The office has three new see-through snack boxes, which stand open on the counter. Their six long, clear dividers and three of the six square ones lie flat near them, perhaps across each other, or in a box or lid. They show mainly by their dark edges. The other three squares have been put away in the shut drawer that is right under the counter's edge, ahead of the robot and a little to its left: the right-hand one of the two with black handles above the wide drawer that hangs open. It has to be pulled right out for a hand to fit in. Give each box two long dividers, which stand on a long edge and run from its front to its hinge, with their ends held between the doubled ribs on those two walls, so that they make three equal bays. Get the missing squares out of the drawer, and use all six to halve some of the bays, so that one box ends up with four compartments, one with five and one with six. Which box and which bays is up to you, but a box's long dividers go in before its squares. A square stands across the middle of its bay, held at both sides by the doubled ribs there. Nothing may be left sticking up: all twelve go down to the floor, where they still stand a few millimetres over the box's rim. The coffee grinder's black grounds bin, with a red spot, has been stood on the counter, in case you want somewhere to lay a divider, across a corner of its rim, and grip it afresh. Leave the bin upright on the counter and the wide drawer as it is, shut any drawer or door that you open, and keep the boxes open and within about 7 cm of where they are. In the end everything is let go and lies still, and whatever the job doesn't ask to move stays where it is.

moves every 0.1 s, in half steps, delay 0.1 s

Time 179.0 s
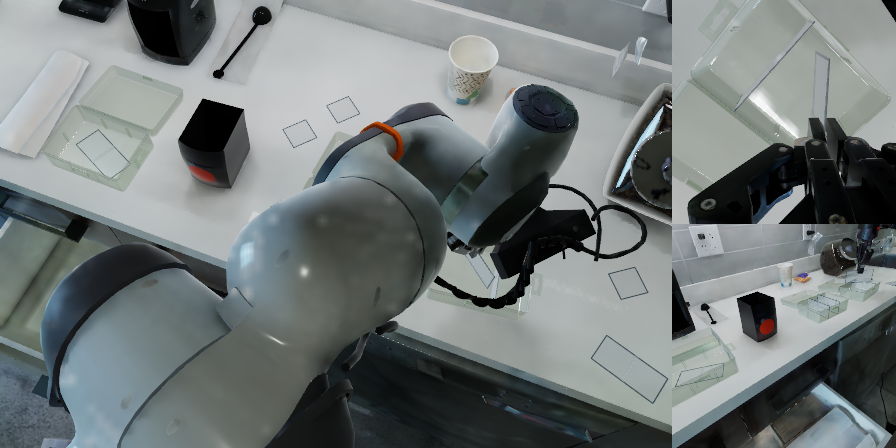C563 R553717346501600500410501456005e479598269

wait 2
R500506500
R500514500
R500522500497502500496
R500528497
R502532499
R503530500
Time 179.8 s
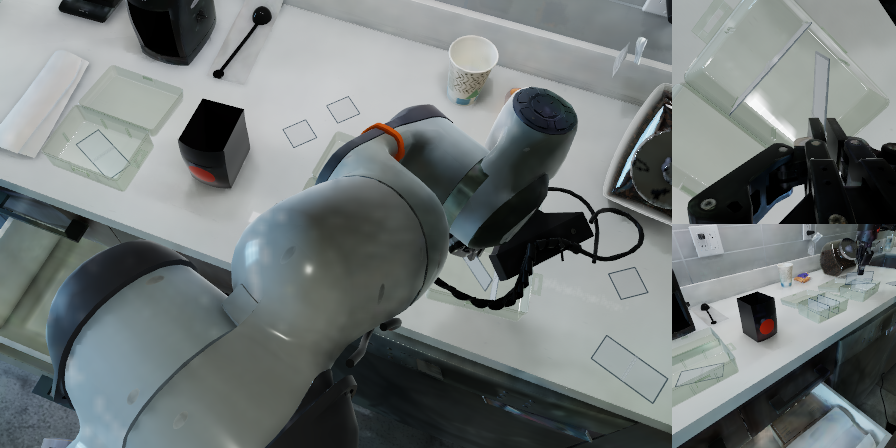C563 R553719345499600499410499456005e480599269

R504524502
R505518503
R507514505502522496496
R507512505502544496496
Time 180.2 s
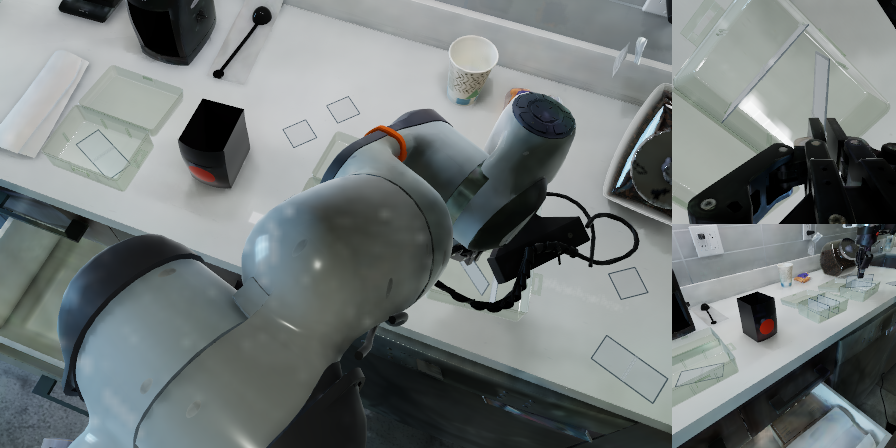C563 R552721345498600498409497458005e481599270

R507510505500562494496
R507510505502570493496
R510508505503570495496
R508508503503568495496
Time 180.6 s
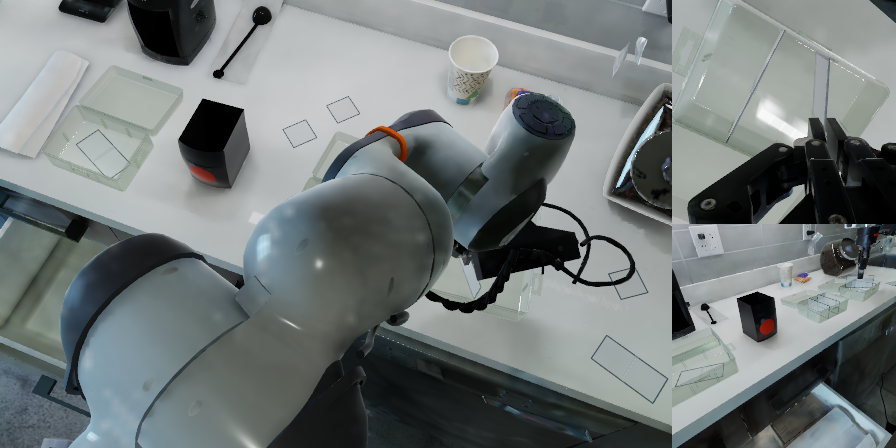C563 R552722345498600498401498487005e481599271

R508510503502560496496
R507510502502554496496
R507510502502550496496
R507510502502546496496
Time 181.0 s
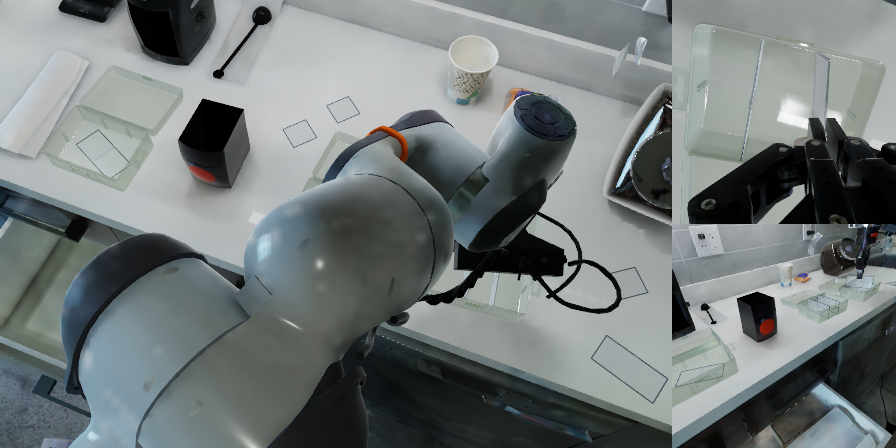C563 R552722345497600498401498514005e481599271

R507510502502534496496
R507510502503522495496
R507510502503514495496
R507510502503508495496
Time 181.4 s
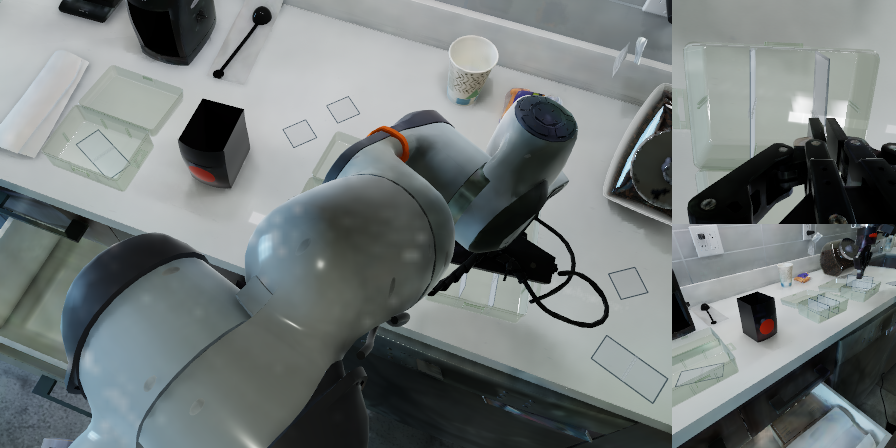C563 R553722345497600498403498525005e481599271

R507510502502506496496
R506510500502506496496
R504508502502504496496
R501506502
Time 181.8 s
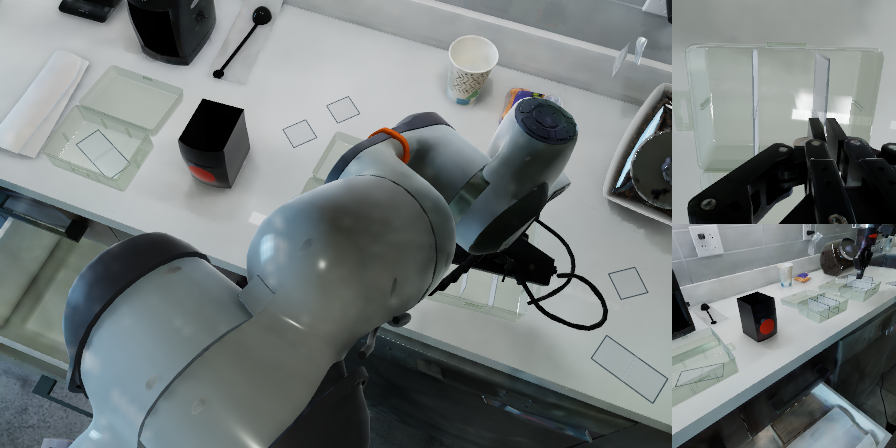C563 R554723345498600499404499528005e481599271

hold
hold
hold
hold
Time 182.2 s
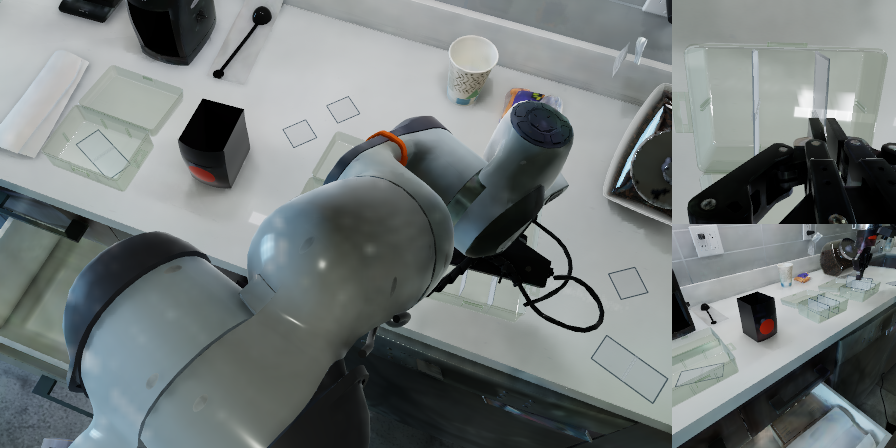C563 R553723346499600499404499528005e481599271

R502498496
R502498496
R502498496
hold
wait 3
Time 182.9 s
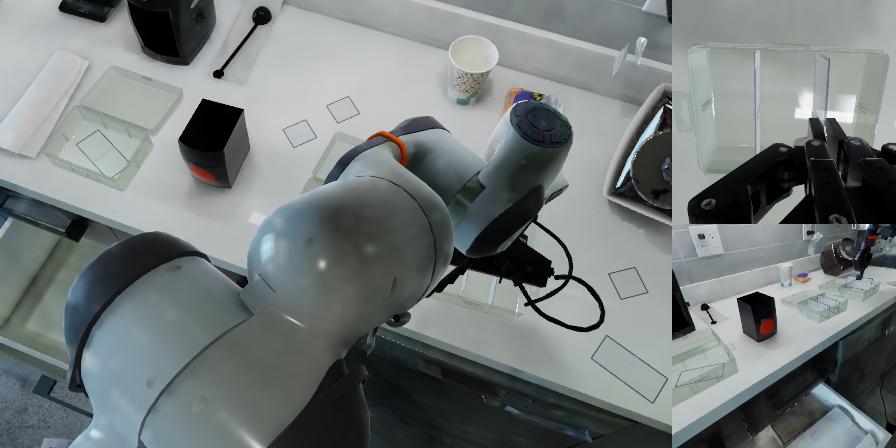C563 R554723346499600499404500528005e481599271

R497498500500502500496
R497500500500504500496
R496500501500506500496
R494500502500508500496
R494500502
R496500501
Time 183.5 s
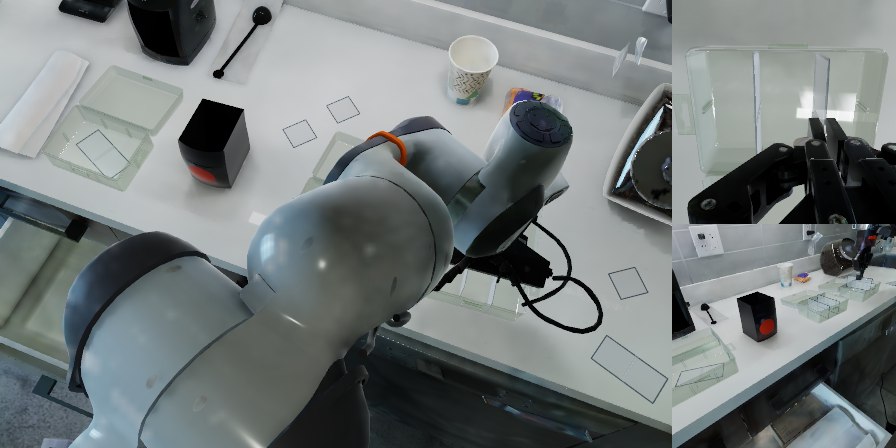C563 R553723346499600499405500531005e481599271

hold
hold
hold
R497502500
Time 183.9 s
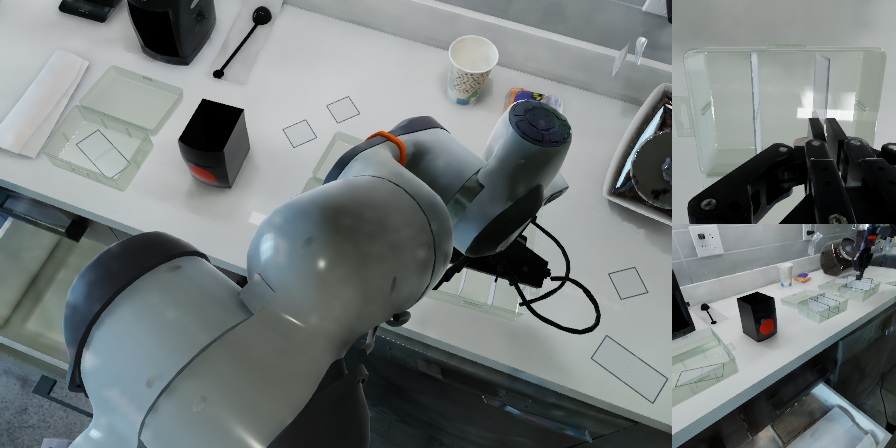C563 R553723346499600499405500532005e481599271

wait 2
R498502501
hold
R498504501
R500506500
R500508500
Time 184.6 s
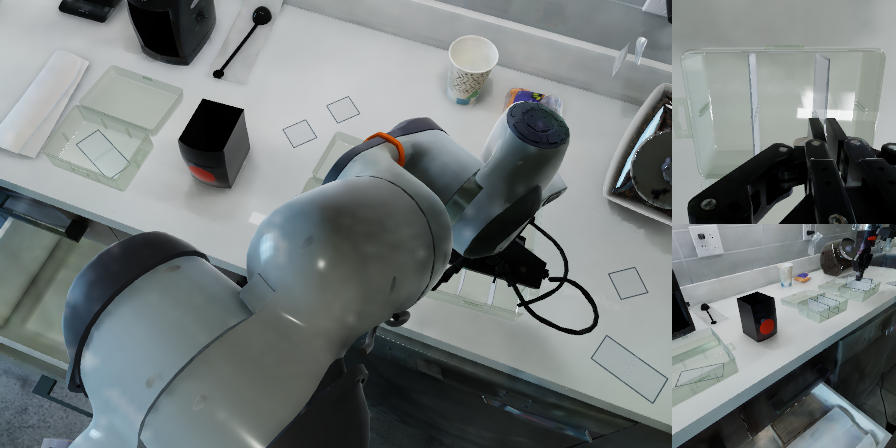C563 R553724346500600499405500532005e481599271

R501510502
R501512502
R501514502
R501516502
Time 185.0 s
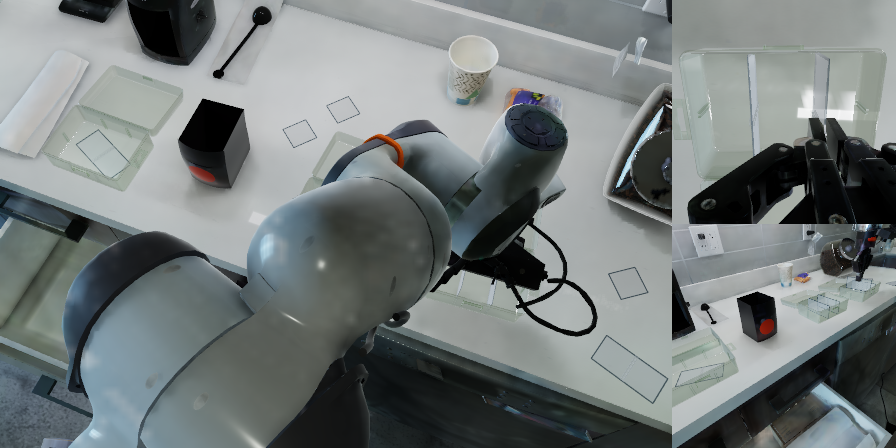C563 R553725346500600499405500532005e481599271

R501514502
R503512503
R503512503
R503510503
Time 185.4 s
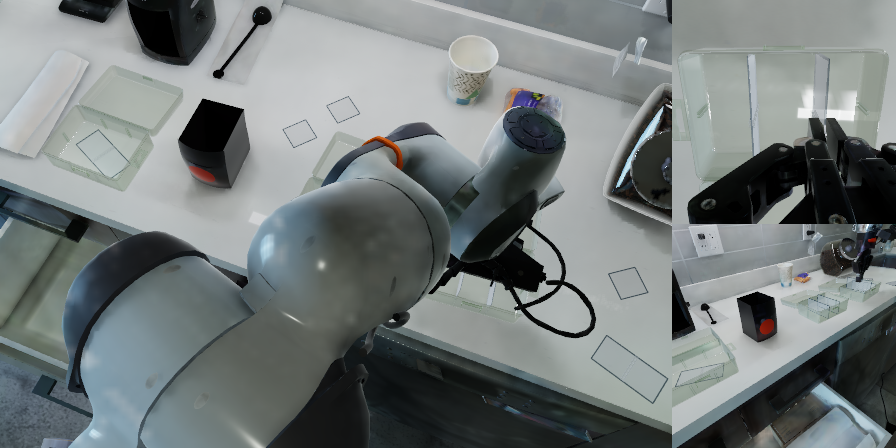C563 R553725345500600499405500532005e481599271

R504510505
R504508505
R504506505
R504502505
R504498505
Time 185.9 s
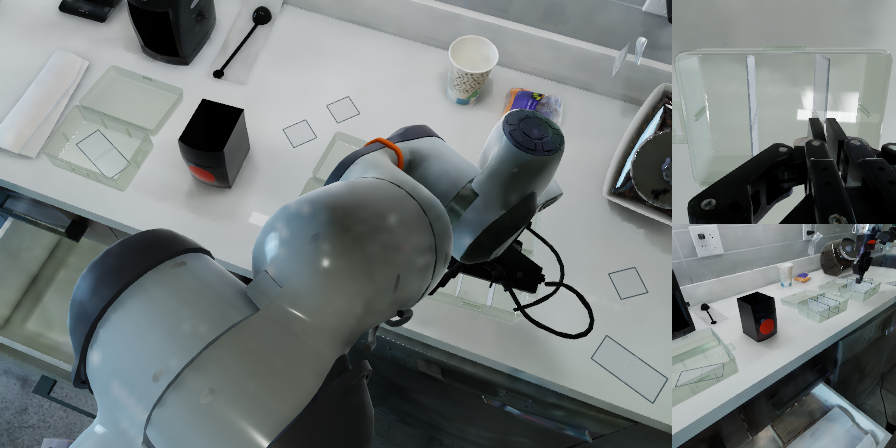C563 R553727345499600499405500532005e482600272

R504496505
R504496505
R503498503
hold
